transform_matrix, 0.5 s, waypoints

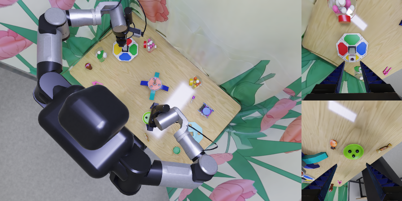R 192 -114 71, -13 23 -96, -87 -50 -1, 95. L 412 306 120, 1 -1 -100, -76 -65 0, 51. Camera 157 -153 1235, 9 8 -99, 68 -73 0
right matrix: 0.479 -0.869 -0.126 0.192 -0.837 -0.495 0.234 -0.114 -0.265 -0.006 -0.964 0.071; gripper: 0.095
left matrix: 0.655 -0.756 0.005 0.412 -0.756 -0.655 -0.005 0.306 0.007 -0.001 -1.000 0.120; gripper: 0.051

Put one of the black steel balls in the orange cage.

right matrix: 0.485 -0.866 -0.126 0.183 -0.834 -0.501 0.231 -0.115 -0.263 -0.007 -0.965 0.066; gripper: 0.096
left matrix: 0.655 -0.756 0.006 0.412 -0.756 -0.655 -0.005 0.306 0.008 -0.001 -1.000 0.121; gripper: 0.053
